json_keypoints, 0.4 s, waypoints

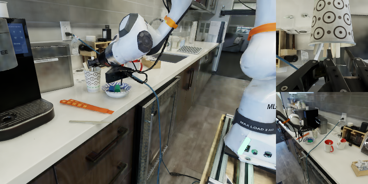R 673 118 137, 90 -13 -42, 15 99 0, 27. Camera 87 641 336, 48 -78 -40, -84 -54 5
{"arm": {"points": [565.1, 134.3, 188.0, 669.1, 95.0, 137.1, 676.1, 141.5, 137.1]}}

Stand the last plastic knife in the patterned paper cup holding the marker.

{"arm": {"points": [511.8, 163.6, 236.4, 607.6, 131.0, 167.7, 610.0, 177.9, 164.9]}}
